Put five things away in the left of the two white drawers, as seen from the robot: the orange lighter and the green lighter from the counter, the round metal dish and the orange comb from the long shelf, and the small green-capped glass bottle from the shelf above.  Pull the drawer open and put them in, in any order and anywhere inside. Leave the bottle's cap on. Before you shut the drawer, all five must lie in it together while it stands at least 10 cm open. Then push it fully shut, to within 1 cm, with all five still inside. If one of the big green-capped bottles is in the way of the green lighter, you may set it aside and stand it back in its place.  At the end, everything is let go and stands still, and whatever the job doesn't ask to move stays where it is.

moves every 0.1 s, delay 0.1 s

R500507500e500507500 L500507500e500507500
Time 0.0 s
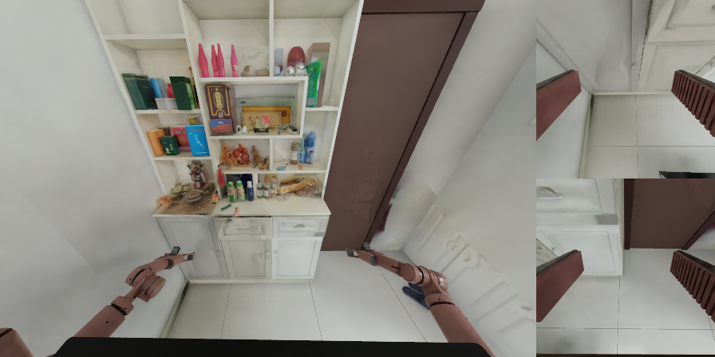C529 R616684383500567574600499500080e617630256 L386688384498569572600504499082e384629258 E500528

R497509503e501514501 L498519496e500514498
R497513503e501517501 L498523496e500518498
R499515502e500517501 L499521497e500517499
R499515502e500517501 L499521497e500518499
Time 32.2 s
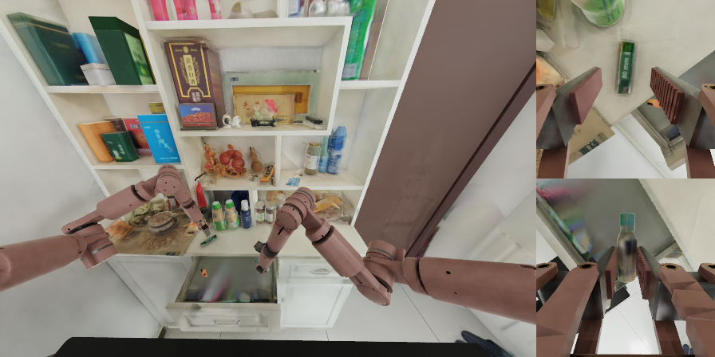C528 R489642332480595522556493583018e558596297 L421637374511598514577501436048e367579323 E500528

R495562487494495499490
R499551493497498500490
R502540498e510510497
R502527499e507505500
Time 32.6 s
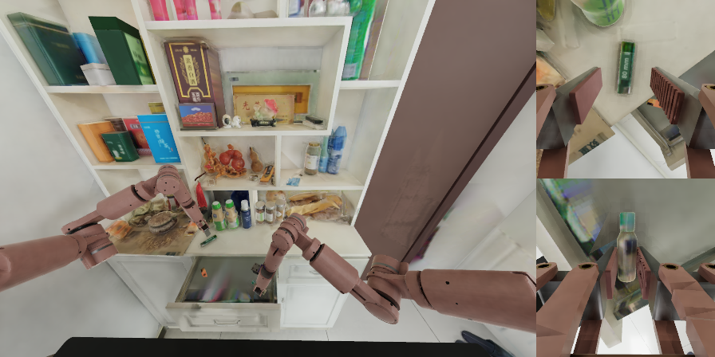C528 R487665327479597512550500587018e561603293 L421637374511598514577501436048e367579323 E500528

R502515500
R501506500500500499514
R501501500500500499514
R501501499499500500512
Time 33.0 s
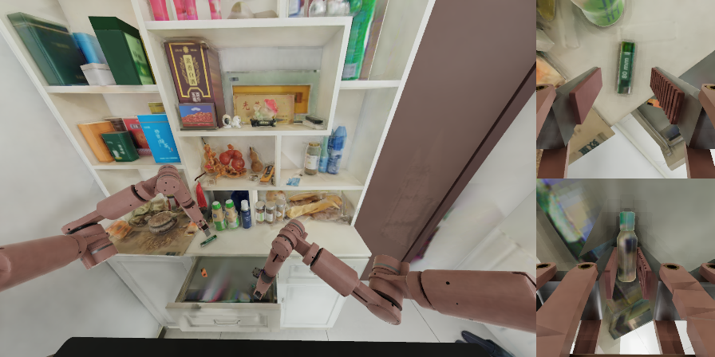C528 R487670327479597513550499587023e563604293 L421637374511598514577501436048e367579323 E500528

hold
hold
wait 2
R500493500 L500510500500503499496
R500486500 L499520500500506500500
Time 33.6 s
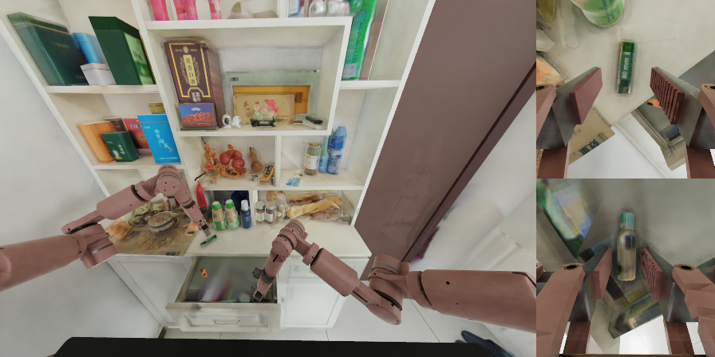C528 R488670327480597512550500587030e563603293 L422638374511598514577500436048e367580323 E500528

R499470500 L499531500499507500490
R499458500 L501538501500507500492
R510455500 L501529500500504500495
R522456499 L501519500
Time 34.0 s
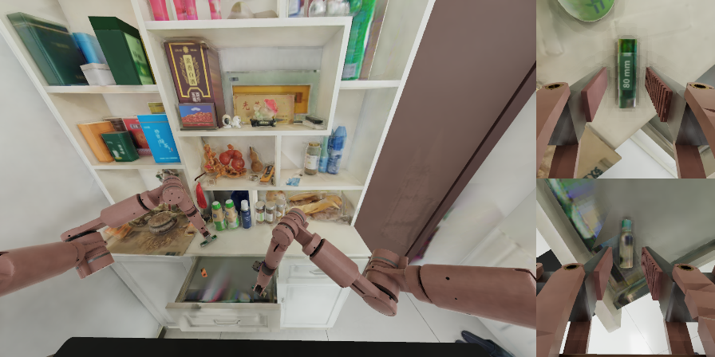C528 R489657326480597511549500587030e562601296 L421650374513598513570500429038e366584321 E500528

R537465500 L501509501500500500462
R547472499 L500501500500500500462
R547477499 L500500500500500500475
R545481499 L500500500500500500481
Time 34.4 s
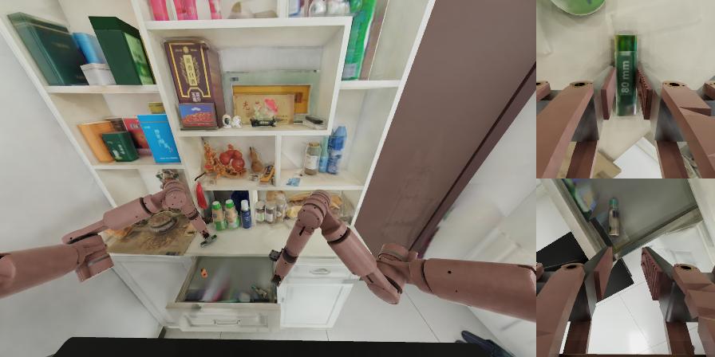C528 R505642325480597511549500587030e569601301 L422653375513598513570500428020e366586320 E500528

R531487499 L500500500500500500481
R518493500 L500500500500500500481
R508497500
hold
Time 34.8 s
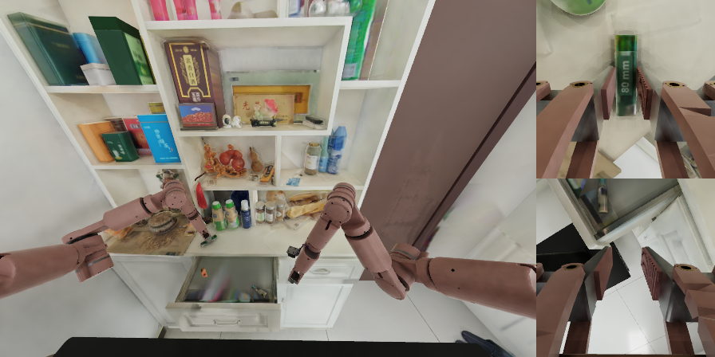C528 R517637325479597512550500587030e576603304 L422653375513598513570500428020e366586320 E500528

hold
hold
L499493499
L498485498
L499477494
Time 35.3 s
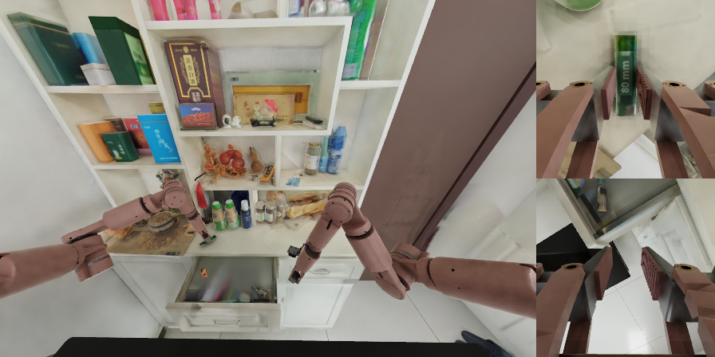C528 R517637325479597512550500587030e576603304 L421652374513598512570500428020e366585320 E500528

L501470491
L513482478
L524495466
L532508456
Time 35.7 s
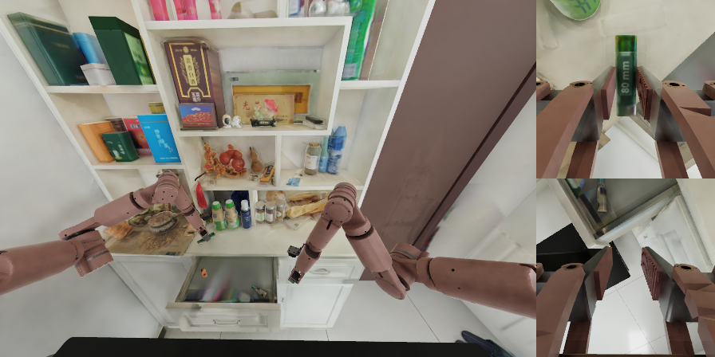C528 R517637325479597512550500587030e576603304 L425642367513598513570500429020e366584321 E500528

L537514452
L537520453
L535525455
L523533469
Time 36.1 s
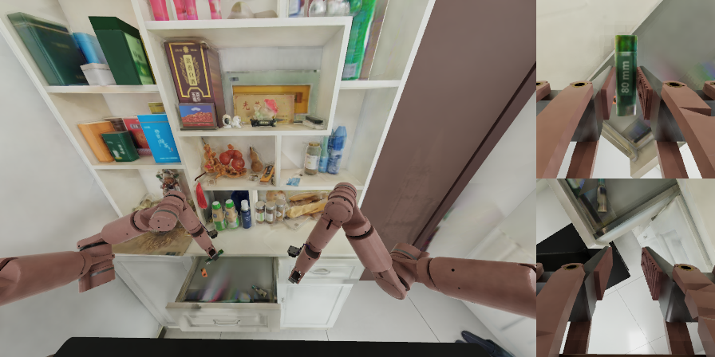C528 R517637325479597512550500587030e576603304 L440649348513598513570501429020e373593318 E500528

L512541483e511532479
L505541491e507530477
L502538495
L500526498
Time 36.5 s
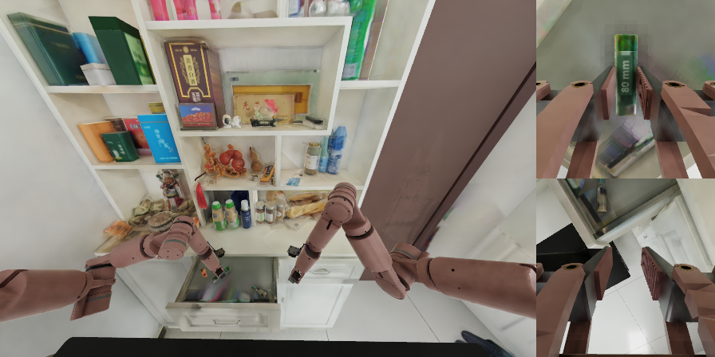C528 R517637325479597512550500587030e576603304 L445665341513598513570500428020e377605311 E500528

L499515498
L500506499500500500514e506509492
L500501500500500500514e507509493
L501500499499500500512
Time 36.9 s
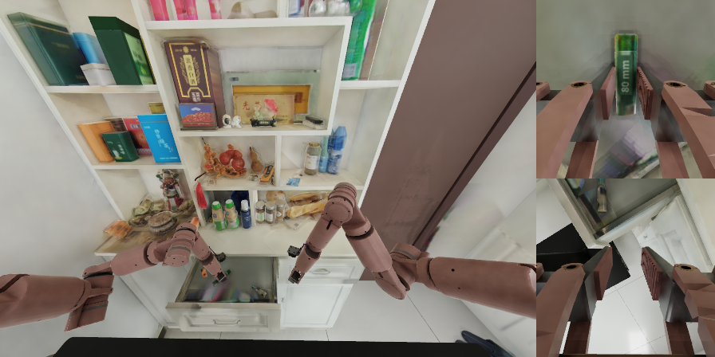C528 R517637325479597512550500587030e576603304 L445671341513598513570500428025e377608308 E500528

hold
hold
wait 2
L500492500
L500484500
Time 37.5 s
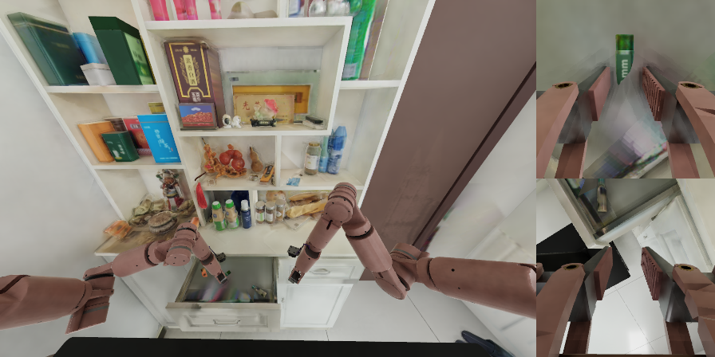C528 R517637325479597512550500587030e576603304 L445670341513598512570500428032e378608307 E500528

L501466502
L501451502501499500500
L505445512505496498505e518485516
L510442521508494497505e522483517
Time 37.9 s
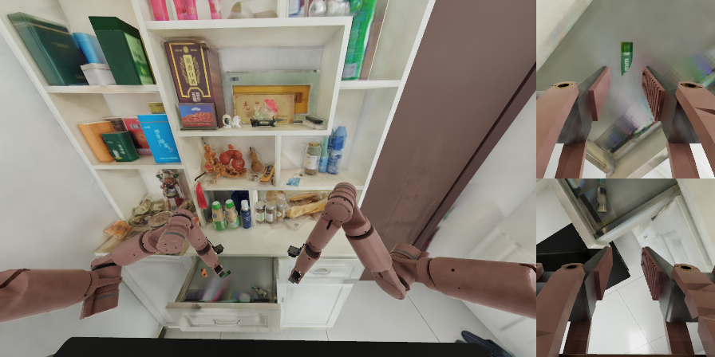C528 R517637325479597512550500587030e576603304 L445655341512598514571501429033e382603313 E500528

L515444529511492496509
L517446534513491495507
L517448534513490494510
L517449535513490494507
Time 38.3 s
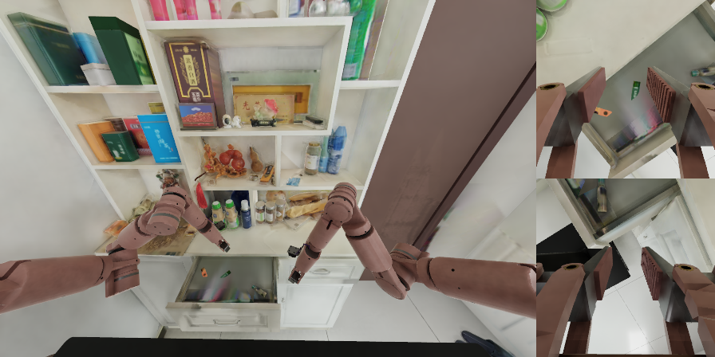C528 R517637325479597512550500587030e576603304 L451631354516594531580507440043e391595320 E500528

L516449535513491494510
L516448535513491493507
L516449535513491492510
L517448535513491492507
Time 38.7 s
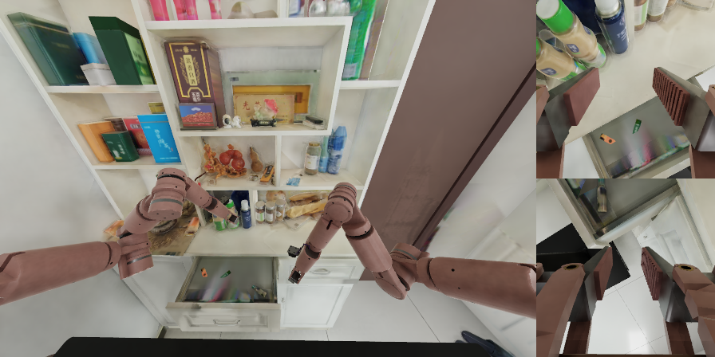C528 R517637325479597512550500587030e576603304 L458609369519583552588509454054e398585325 E500528

L517448535512491492511
L516449535512492492508
L516453538512493492510e517485502
L517456542511493492506e518487500
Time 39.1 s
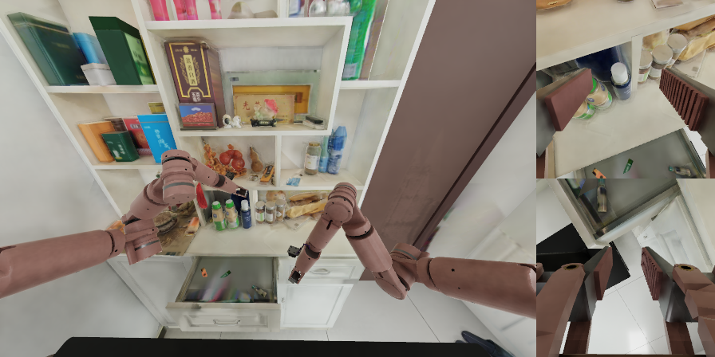C528 R517637325479597512550500587030e576603304 L465587385521570569594504468066e404576328 E500528

L515476540507495495505
L513490540504498497500
L508498531
L504501521
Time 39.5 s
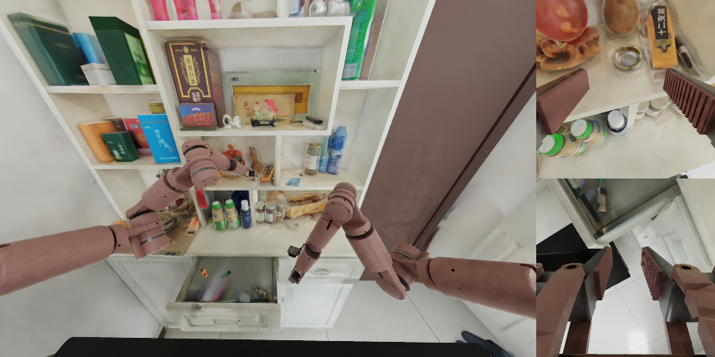C528 R517637325479597512550500587030e576603304 L471577402521561576596500473071e408571329 E500528

L502501509e507501498
Le507503497
hold
hold
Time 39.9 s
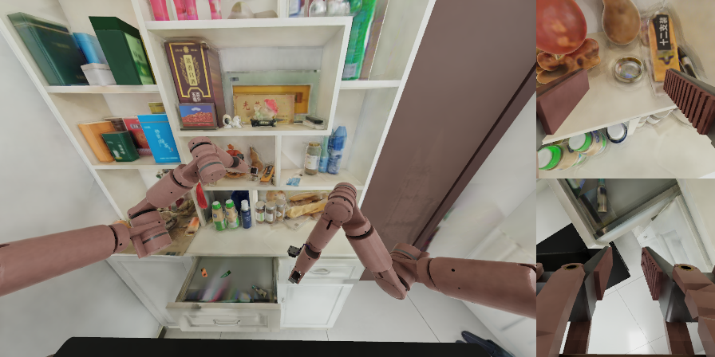C528 R517637325479597512550500587030e576603304 L472577406521561577596500474071e410571328 E500528

hold
L501502504500500500493
L502504507500500500493
L503506511499500500479
L505508515499500500483
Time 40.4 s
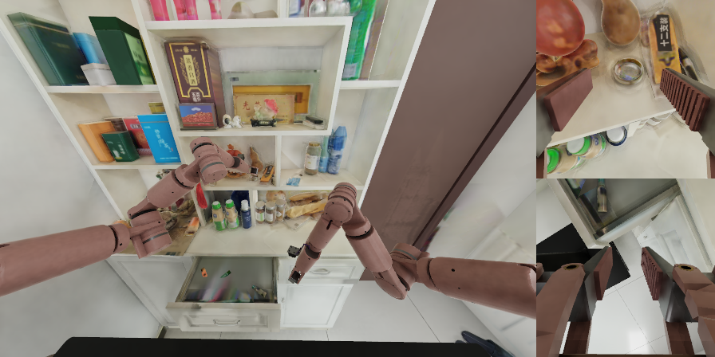C528 R517637325479597512550500587030e576603304 L473578408521561576596500474062e410571328 E500528

L505508516500500500475e509502497
L505508516500500500484e510503496
L506510514500500500479
L505511514500500500487
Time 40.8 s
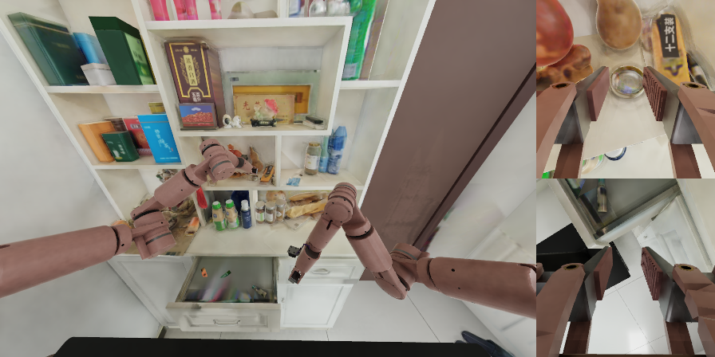C528 R517637325479597512550500587030e576603304 L475581415522561576596499473031e413571327 E500528

L502512509500500500492
L501510504
L499509502
L498508502e504507496
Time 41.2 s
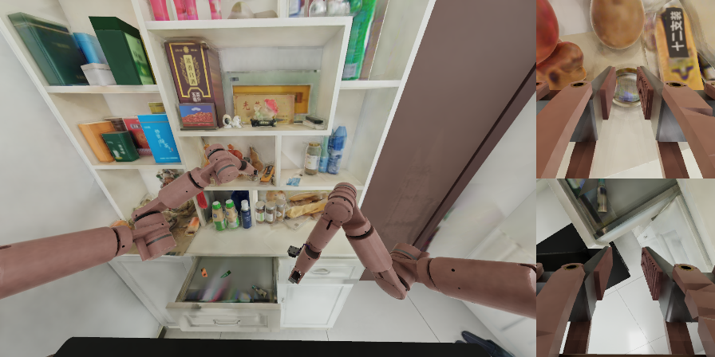C528 R517637325479597512550500587030e576603304 L476585419522560577596500473021e413572327 E500528

L493504501e502508497
L489502499
L486502498
L486502498
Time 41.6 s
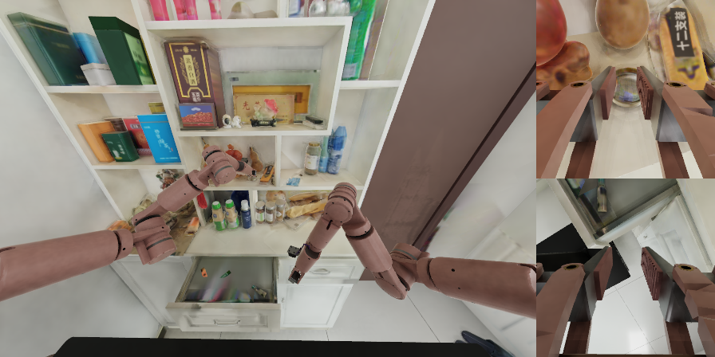C528 R517637325479597512550500587030e576603304 L474585419522560577596499473021e412575326 E500528

L488501499
L490499499
L495495498499499500507
L498492496499498500507
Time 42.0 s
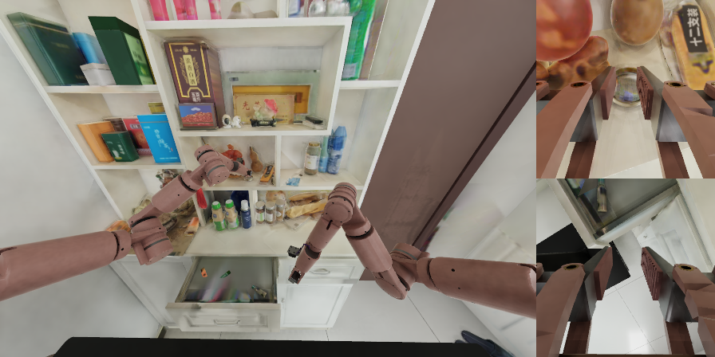C528 R517637325479597512550500587030e576603304 L469585418522560577596500473022e410577326 E500528

L499493494500497500520e510500497
L500496492501496500517e512504495
L501499490500496500526
L500500490500497500517
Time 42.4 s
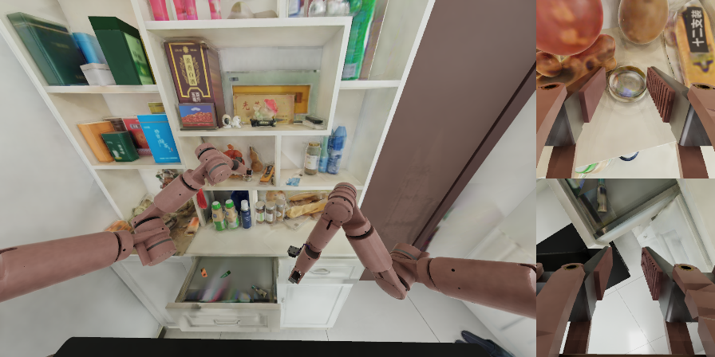C528 R517637325479597512550500587030e576603304 L467584416517561577598500478044e413576326 E500528

L500499493500498500518
L500500495500498500510
L501499497500499500506
hold
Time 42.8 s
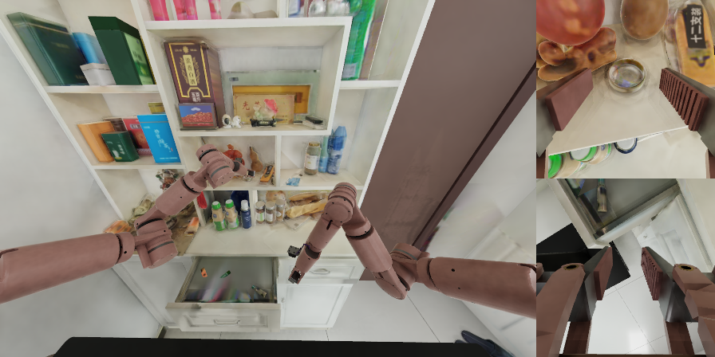C528 R517637325479597512550500587030e576603304 L467584413514561578598500482065e414577325 E500528

hold
hold
L501503504
L501506509
L502510513500500500496
